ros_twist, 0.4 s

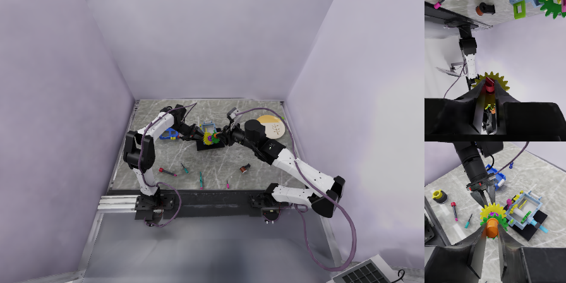R 240 -32 303, 61 75 -26, 76 -65 -10, 18. L 280 39 201, -21 -78 -58, 92 -36 15, 13. Camera -196 22 937, 53 -3 -85, -2 -100 2

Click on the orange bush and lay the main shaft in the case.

right_twist: {linear: {x: -0.003, y: -0.014, z: -0.008}, angular: {x: 0.13, y: -0.03, z: -0.02}}
right_gripper: {position: 0.000}
left_twist: {linear: {x: 0.000, y: 0.000, z: 0.001}, angular: {x: 0.00, y: 0.00, z: 0.00}}
left_gripper: {position: 0.000}
